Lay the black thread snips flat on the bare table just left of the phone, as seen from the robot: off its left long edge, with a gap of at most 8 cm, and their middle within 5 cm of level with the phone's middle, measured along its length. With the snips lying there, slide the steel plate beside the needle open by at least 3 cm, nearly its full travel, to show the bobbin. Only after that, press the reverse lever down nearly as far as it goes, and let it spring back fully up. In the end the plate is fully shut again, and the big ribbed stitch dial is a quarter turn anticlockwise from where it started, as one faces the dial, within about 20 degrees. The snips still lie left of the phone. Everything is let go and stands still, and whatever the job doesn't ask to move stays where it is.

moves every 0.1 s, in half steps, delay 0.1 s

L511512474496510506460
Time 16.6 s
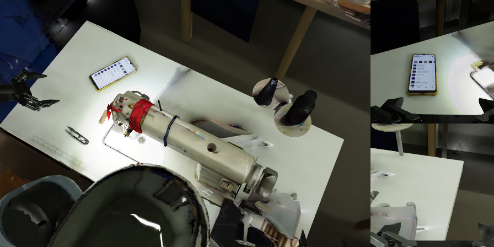C566 R594740278517561578598501478103e524690148 L398737387570557543552500415104e365695266

L522526448493520514460
L521524452494520511460e472448490
L520518459495524513469e464430506
L516526455491530521480
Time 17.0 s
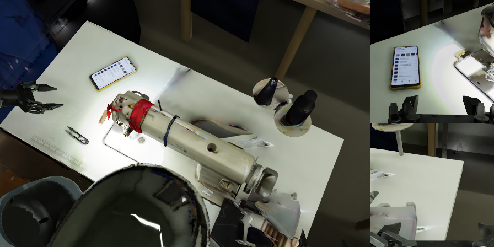C566 R594740278517561578598501478103e524690148 L402741378570564531540500408054e362688266

L518522456492534523490
L516520461492534523500e471428536
L516518465494534522500e470420538
L513518464494534522500
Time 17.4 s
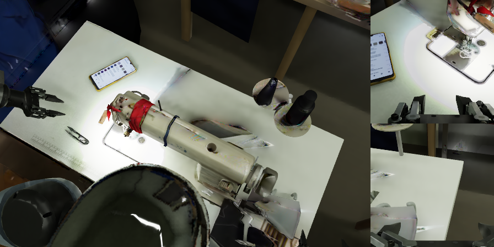C566 R594740278517561578598501478103e524690148 L405745371565575513520500402044e357677271

L510516466497532523500
L513514469498532522500e488444533
L516514472500534522500e489438537
L512516471501534523500
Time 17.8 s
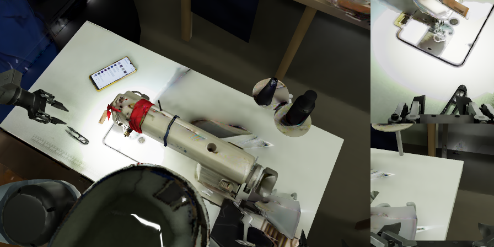C566 R594740278517561578598501478103e524690148 L407748365553585498497500400044e354666278

L509518475503534523500
L512518478505534522500
L511520480507534521500e500462532
L512520482506534519500e500460532
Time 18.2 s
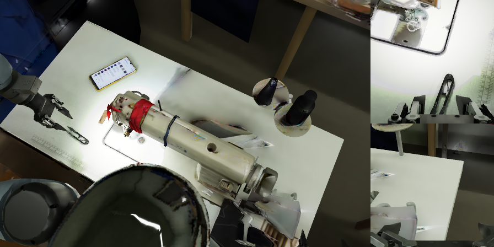C566 R594740278517561578598501478103e524690148 L408753360534593490471501404044e354659285

L508522482507534521500
L509522485508534520500
L511522489505524513500
L510522492502514506500
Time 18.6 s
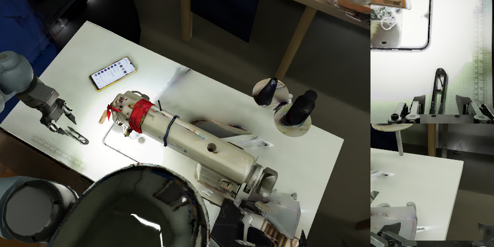C566 R594740278517561578598501478103e524690148 L409757358520597489453500412044e354655290

L504522494502508504500
L504518494502506504500
L502514495e502484510
L503514497501504502500e503484512
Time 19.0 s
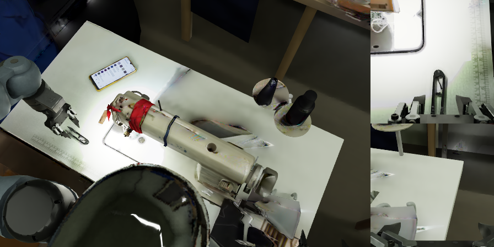C566 R594740278517561578598501478103e524690148 L410761357517598489447500415044e354654292

L501514497502506504500
L501514497502506504500
L502508495
L501502497
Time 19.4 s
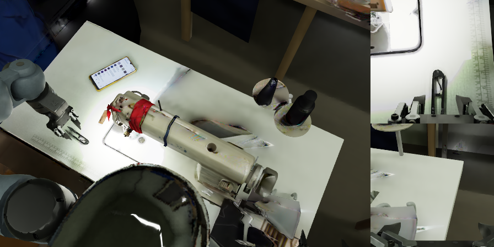C566 R594740278517561578598501478103e524690148 L410763357514598490445500417044e355652294

hold
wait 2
L500506500
L501512502
L500512504500502500500
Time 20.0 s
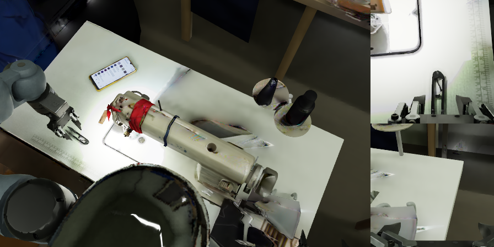C566 R594740278517561578598501478103e524690148 L410764357515598490445500417044e355652295

L498512505
L497514503
L498514501
L498512501
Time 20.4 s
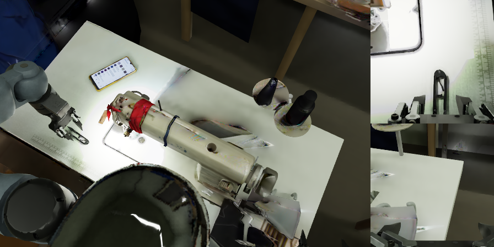C566 R594740278517561578598501478103e524690148 L410767357515598490444500417044e355652297

L498512501
L498512501
L500514500
L500514500
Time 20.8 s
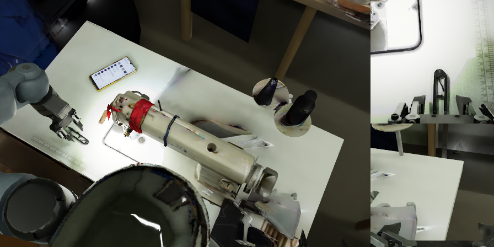C566 R594740278517561578598501478103e524690148 L410769357515598490444500417044e356651298

L499514498
L498512501
L498514501
L498514501
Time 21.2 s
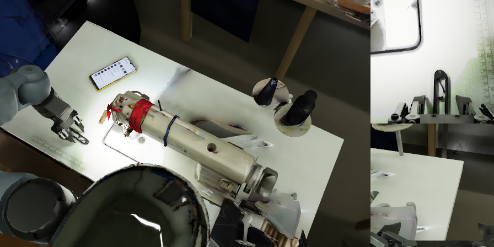C566 R594740278517561578598501478103e524690148 L410771357515598490444500417044e356651300

L497514499
L500500500
hold
hold
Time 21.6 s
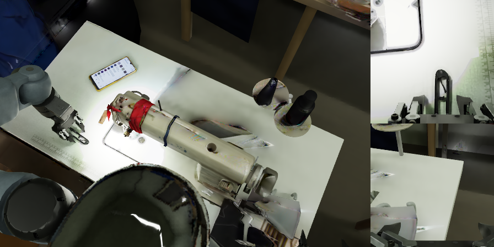C566 R594740278517561578598501478103e524690148 L410771358514598490444499417045e356651300

hold
L500498500500500500460
L500498500500500500460
L500498500500500500468
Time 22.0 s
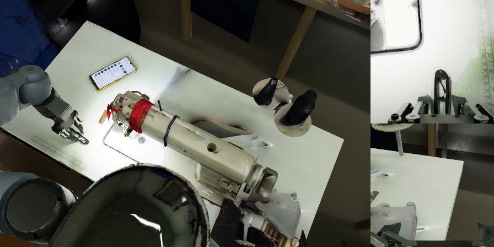C566 R594740278517561578598501478103e524690148 L410771357514598489444499417016e356651300

L500498500500500500486
L500498500500500500485
L500498500500500500485
L500456515500492500490
L499412529500484500490
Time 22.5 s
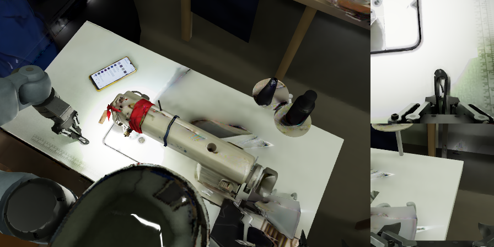C566 R594740278517561578598501478103e524690148 L410768357514598489446498416016e356652300

L508424555504478498490
L514456566504474498490
L509472563500474500490
L509484568500474500490
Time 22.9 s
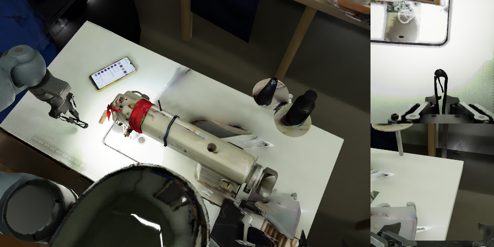C566 R594740278517561578598501478103e524690148 L412757367516598492459499409016e356652300

L511494573500474500490
L511500573500474500490
L508500572500474500490
L509500574501472502490
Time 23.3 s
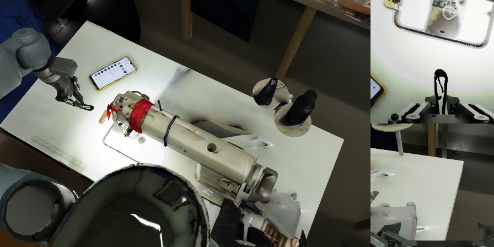C566 R594740278517561578598501478103e524690148 L415756383518598495479499402016e361651311

L509500574503474501490
L510500572502474499490
L508500572500472500490
L507502570499474503490
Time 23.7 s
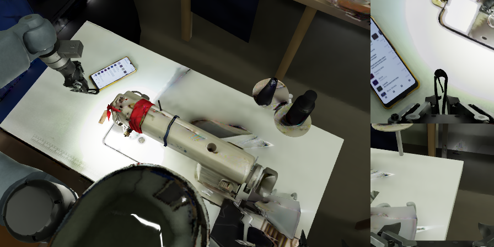C566 R594740278517561578598501478103e524690148 L418755397519598499499500400016e366650322

L506502571501474502490
L506502573500472500490
L506502571500474500490
L506500573501474502490
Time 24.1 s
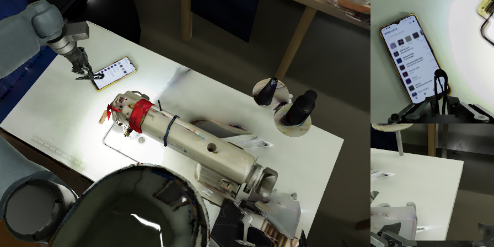C566 R594740278517561578598501478103e524690148 L421756411518598502517499401016e373649332

L506500573501472502490
L508500572500472500490
L506504573500472500490
L506508573501472502490
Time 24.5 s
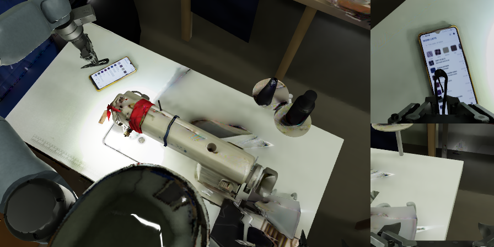C566 R594740278517561578598501478103e524690148 L424756425518598506536499407016e382649341

L506508567501476502490
L500506543501484502490
L495518526501488502490e527498519
L498530516500492500490e525498518
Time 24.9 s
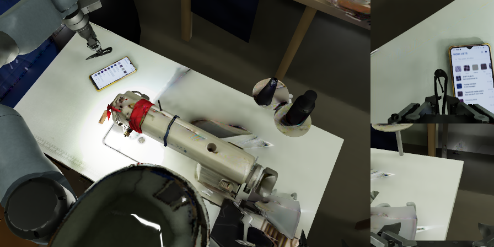C566 R594740278517561578598501478103e524690148 L425758435516598508548499412016e390651347

L499530513500494500490
L496524512500494500490
L498522510501496502490
L502516510502496499490
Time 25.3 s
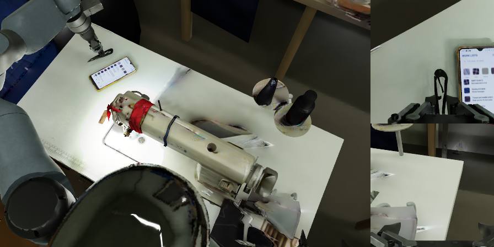C566 R594740278517561578598501478103e524690148 L425763436516598508551499414016e393652349

L503514507
L499514507500496500490e520494511
L503512507e522490512
L498510510
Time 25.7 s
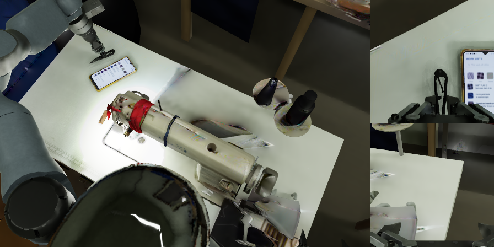C566 R594740278517561578598501478103e524690148 L426766437516598509553499415016e396652351

L499506507501498502490
L499504503
hold
hold
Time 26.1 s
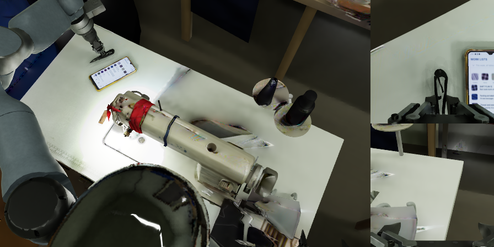C566 R594740278517561578598501478103e524690148 L425767439515598509554500416016e398652352

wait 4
L500506500
L500512500
L500514500
L501510502
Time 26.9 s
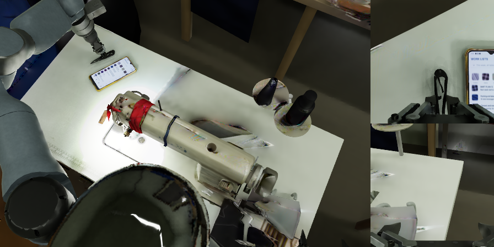C566 R594740278517561578598501478103e524690148 L425769438515598509554500416016e398653352

L501510502
L501510502e514492507
L501506502500500500523e511490506
L497498503501500502523
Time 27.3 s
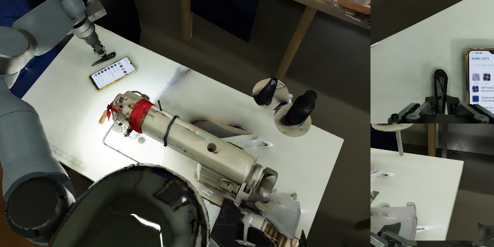C566 R594740278517561578598501478103e524690148 L425771438515598509554499416018e400653353

L500496504502500499519
L501498502502500499506
hold
hold
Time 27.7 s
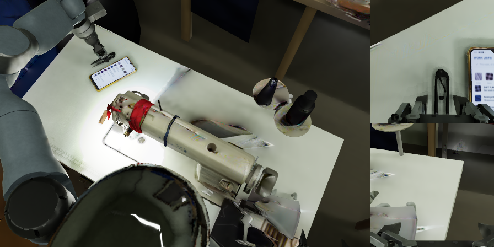C566 R594740278517561578598501478103e524690148 L425771438515598509554500416037e400653353

hold
hold
hold
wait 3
R470500506502498506460 L501472493500504496500
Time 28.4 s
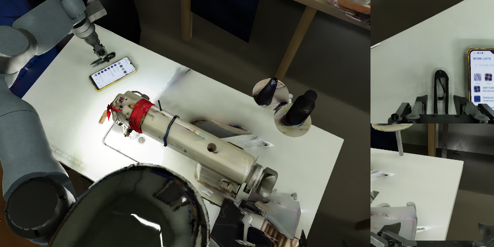C566 R594740278517561578598501478103e524690148 L425771438515598510554500416037e399652352

R440498512505494511460 L503444486503506492500
R423496517506492515460e496466484 L504432483507506491500
R446498511504494509460e510466483 L508458484504506494500
R446500510502494510460 L515476463504510490500
